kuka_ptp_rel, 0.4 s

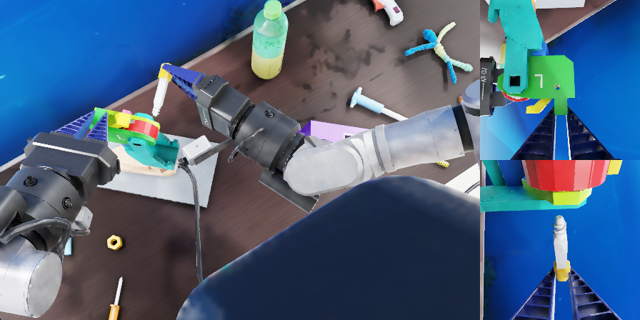R joints -39 -48 73 -98 71 48 -55, 503 -82 195, 89 46 -3, 3 2 100, 20. L joints -23 31 -13 -121 44 62 -85, 467 50 241, 61 -56 -56, 68 73 0, 16. Camera 136 6 878, 25 -15 -96, -52 -85 0

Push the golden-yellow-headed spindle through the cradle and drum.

R: PTP_REL {A1 -0.58, A2 1.91, A3 -0.21, A4 1.75, A5 0.70, A6 0.14, A7 0.81}
R: GRIP(0.0)
L: GRIP(0.0)
